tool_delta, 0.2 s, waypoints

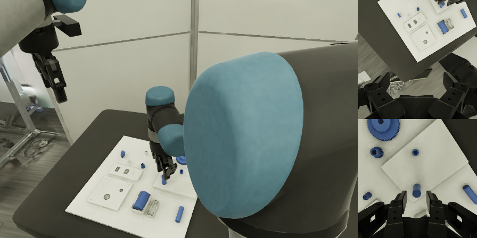R -51 619 547, -1 100 0, 55 0 -84, 33. L -295 297 510, -1 100 -1, 63 0 -78, 85. Camera 700, 0 60 80, 100 0 0

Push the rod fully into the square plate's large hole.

R501500514500500500499 L500500500
